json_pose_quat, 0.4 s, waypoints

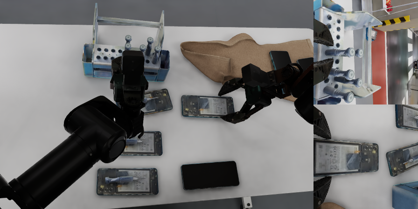R 516 -153 13, 3 54 -84, 100 -6 0, 74. L 618 145 115, 88 -1 -48, -2 -100 0, 26. Camera 152 207 889, 38 -16 -91, -6 -99 15
{"right": {"position": [0.516, -0.153, 0.013], "rotation": [0.192, -0.700, -0.658, -0.203], "gripper": 0.074}, "left": {"position": [0.618, 0.145, 0.115], "rotation": [0.003, 0.861, -0.008, 0.509], "gripper": 0.026}}

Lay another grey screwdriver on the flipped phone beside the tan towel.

{"right": {"position": [0.517, -0.154, 0.008], "rotation": [0.190, -0.701, -0.658, -0.201], "gripper": 0.055}, "left": {"position": [0.623, 0.146, 0.117], "rotation": [0.003, 0.860, -0.007, 0.510], "gripper": 0.000}}
